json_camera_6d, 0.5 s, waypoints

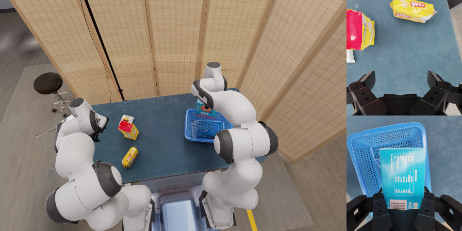R 228 -79 1206, 5 57 82, 26 -80 54, 44. L -446 116 1119, 3 54 84, -24 82 -52, 85. Camera 1261, -2 -55 -84
{"right": {"position": [0.228, -0.079, 1.206], "rotation": [-0.963, -0.187, 0.192, 0.263, -0.801, 0.538], "gripper": 0.044}, "left": {"position": [-0.446, 0.116, 1.119], "rotation": [0.971, 0.188, -0.151, -0.240, 0.819, -0.522], "gripper": 0.085}}

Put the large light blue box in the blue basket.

{"right": {"position": [0.297, -0.076, 1.202], "rotation": [-0.990, -0.098, 0.099, 0.136, -0.828, 0.543], "gripper": 0.005}, "left": {"position": [-0.446, 0.116, 1.119], "rotation": [0.970, 0.189, -0.152, -0.241, 0.818, -0.522], "gripper": 0.085}}
